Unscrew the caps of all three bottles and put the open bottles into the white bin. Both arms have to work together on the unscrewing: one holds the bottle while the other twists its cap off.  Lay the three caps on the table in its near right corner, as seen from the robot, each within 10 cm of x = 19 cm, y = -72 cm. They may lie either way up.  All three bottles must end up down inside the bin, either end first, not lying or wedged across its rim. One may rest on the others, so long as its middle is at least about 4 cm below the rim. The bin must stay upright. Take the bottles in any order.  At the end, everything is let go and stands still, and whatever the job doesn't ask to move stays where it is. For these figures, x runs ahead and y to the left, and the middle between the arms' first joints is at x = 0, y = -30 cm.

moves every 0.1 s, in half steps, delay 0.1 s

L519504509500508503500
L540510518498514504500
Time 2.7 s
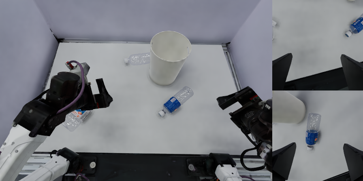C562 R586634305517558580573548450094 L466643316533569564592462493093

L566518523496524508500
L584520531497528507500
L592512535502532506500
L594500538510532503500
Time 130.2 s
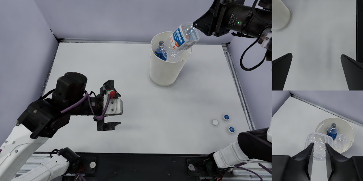C562 R548582355447532579585513551023 L487634301584552517506524403093

R514516529504504485490
R513518525502502486490
R514516529502502486490
R513518532502502486490
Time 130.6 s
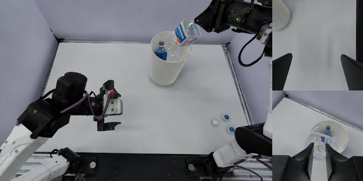C562 R549581358450531581586508551023 L487634301584551517506524403093

R515520531501504487490
R517522530501504487490
R516518528501504487490
R515518524499502488490
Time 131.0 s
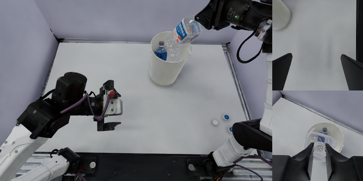C562 R550581361451531582587504550023 L487634301584551518506524403093

R511518519499502491490
R509522513497502492490
R508524511495500494490
R507524510495500494490
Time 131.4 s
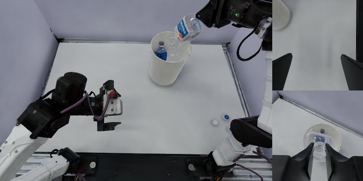C562 R551581363452530582587502549023 L487634301584551518506524403093

R507524510495500494490
R505524511495502494490
R503520508496500495490
R502512506
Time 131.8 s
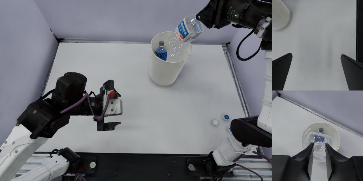C562 R551582363453532582587501549023 L487634301584551518506524403093

R500504503
R500496500
R500496500
R500496500
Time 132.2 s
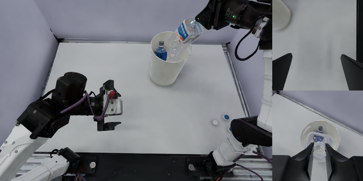C562 R552584364453534582587500549023 L487634301584551518506524403093

R500494500
R500492500
R500492500
R500492500
R500492500
R500492500
R495514506496502495508
R489536515491504491500
R483564525483506487500
